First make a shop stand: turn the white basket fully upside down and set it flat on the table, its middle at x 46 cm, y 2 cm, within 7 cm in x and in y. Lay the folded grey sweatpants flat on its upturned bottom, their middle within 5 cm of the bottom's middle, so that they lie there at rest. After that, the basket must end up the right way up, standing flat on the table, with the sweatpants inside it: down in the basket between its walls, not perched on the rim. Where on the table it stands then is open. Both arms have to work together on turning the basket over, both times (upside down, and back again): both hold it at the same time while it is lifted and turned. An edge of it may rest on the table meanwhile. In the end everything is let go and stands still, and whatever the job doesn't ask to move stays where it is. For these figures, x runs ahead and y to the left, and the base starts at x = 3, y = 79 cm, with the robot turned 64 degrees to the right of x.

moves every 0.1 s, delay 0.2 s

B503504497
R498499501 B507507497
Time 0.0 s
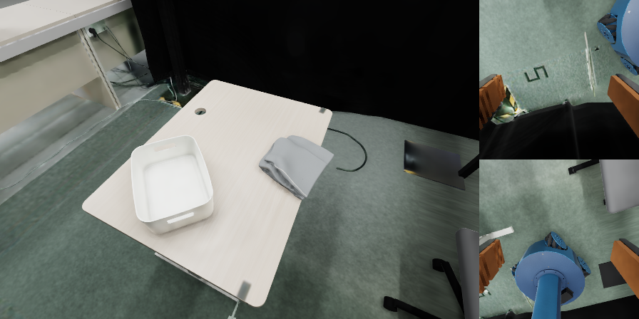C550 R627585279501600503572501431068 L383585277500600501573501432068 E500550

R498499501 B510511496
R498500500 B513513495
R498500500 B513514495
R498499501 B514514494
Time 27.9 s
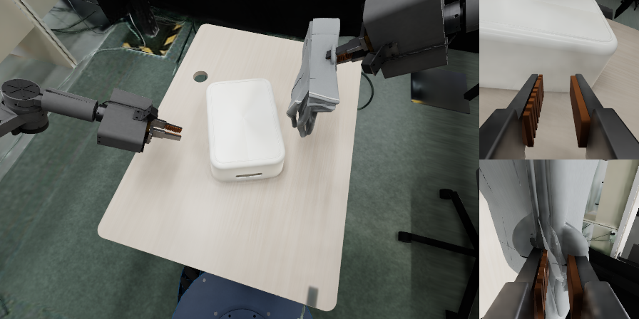C567 R536579335428565525436424511010 L463622318588547496506480402017 E500567

R436496496500492500492
R441497495500493500492
R447498495500494500492
R458498496500495500492
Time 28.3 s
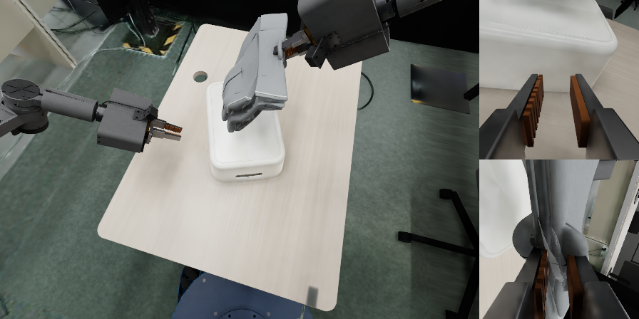C567 R510577334426565517435424504009 L463622318588547496506480402017 E500567

R466499496500496500492
R478499498
R486499498500498500492
R494499499
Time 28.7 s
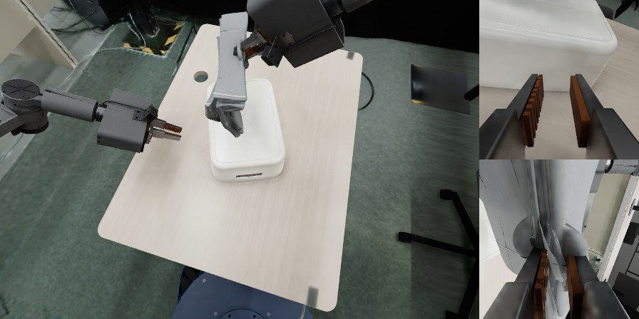C567 R496576333425565513435424501009 L463622318588547496506480402017 E500567

R498500499
hold
hold
hold
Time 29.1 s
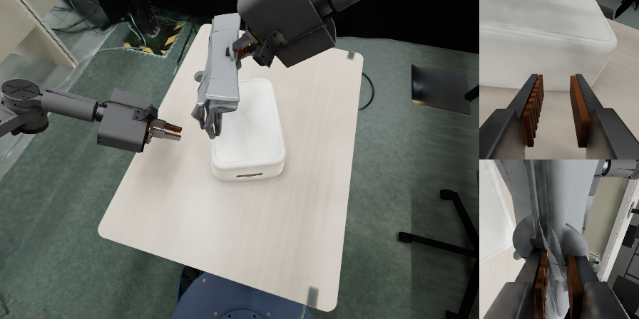C567 R495576333425565512435424500009 L463622318588547496506480402017 E500567

R500506500
R501513500
R509524501500500502492
R516533501500500503492
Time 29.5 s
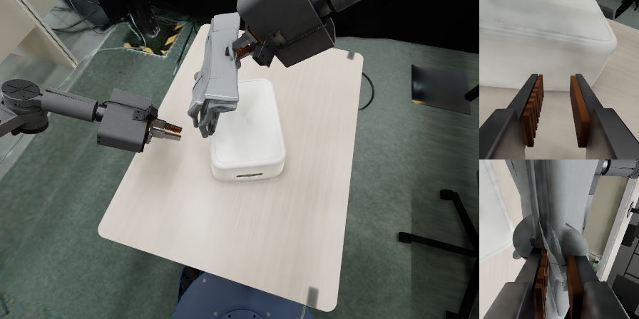C567 R495578333424564512435424500009 L463622318588547496506480402017 E500567

R527533501499501505492
R535529501499501506492
R539529502499501506492
R538529501499501507492
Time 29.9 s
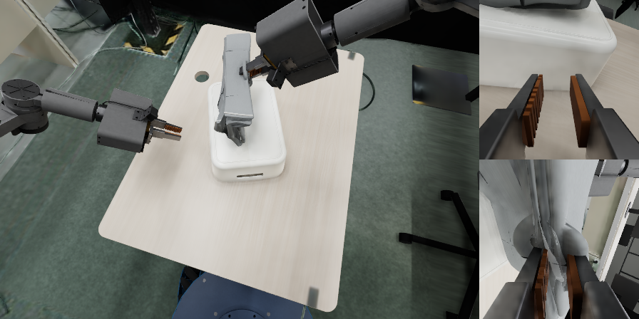C567 R505589333421560512439420499009 L465621318588547497507480402017 E500567

R534532501499501507492
R531536501499501507492
R524537500499500507492
R519537500499501506492
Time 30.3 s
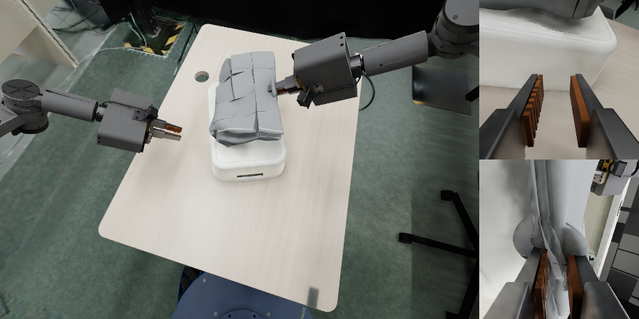C567 R518604333415551512449414498009 L463622318588547496506480402017 E500567

R512532500499501505492
R508528500499500504492
R504519499
R501511499
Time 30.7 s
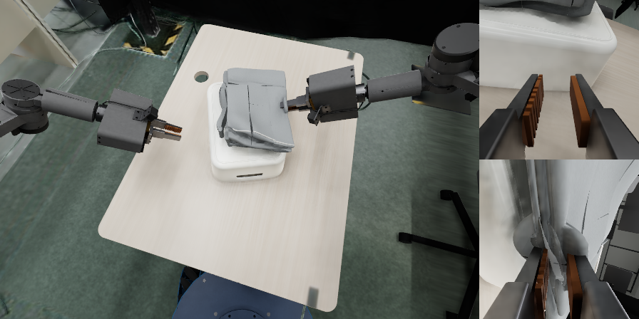C567 R525618333411544513455411499009 L463622318588547496506480402017 E500567

R500504500
hold
hold
hold
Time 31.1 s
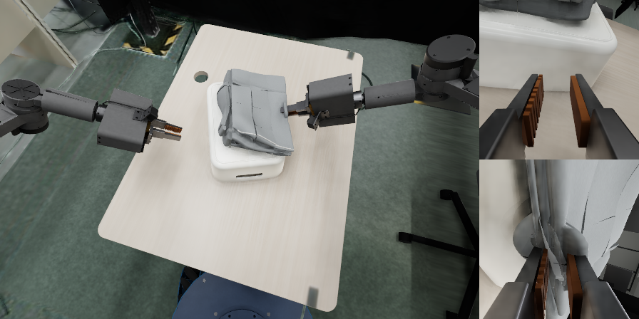C567 R525620333411544512456410499009 L463622318588547496506480402017 E500567

R500500499500500501533
R500500499500500501533
R500501500500500500516
hold
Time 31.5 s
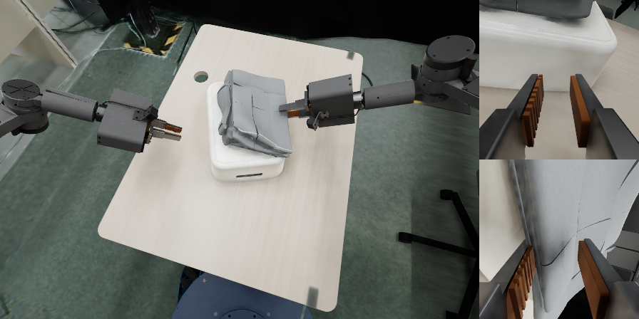C567 R525620333411543512456410499042 L463622318588547496506480402017 E500567

hold
hold
R501500500
R502500500
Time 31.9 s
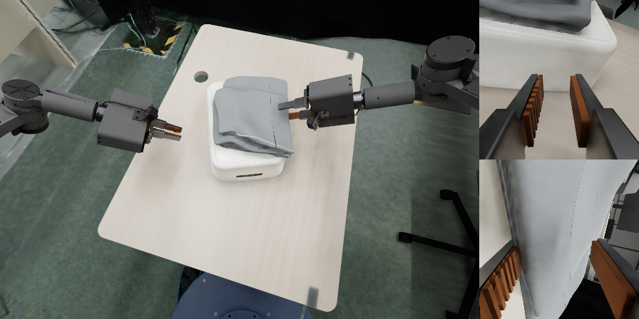C567 R525620333411543512456410499042 L463622318588547496506480402017 E500567

R513498500500501499510
R523496500500502498510
R533494501501502497510
R539493501501502496507
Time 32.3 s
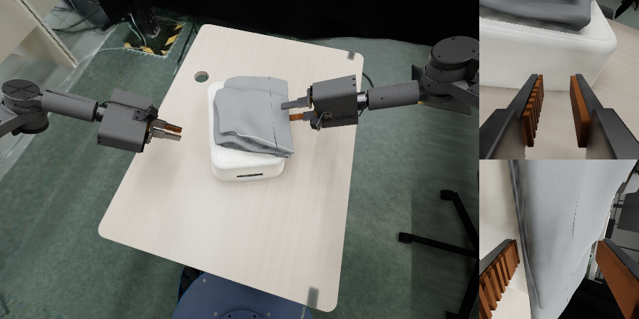C567 R530620332411544513455410500051 L463622318588547496506480402017 E500567

R531495501501502497500
R521497501501501498500
R510498501
R503499501
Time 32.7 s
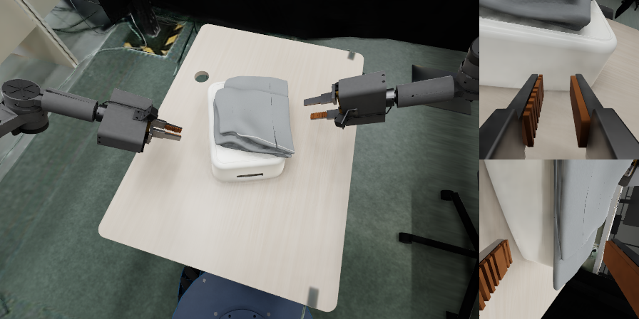C567 R542618333414548516452412500058 L463622318588547496506480402017 E500567

hold
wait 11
R494504500
R487507500
R476511500499500500500
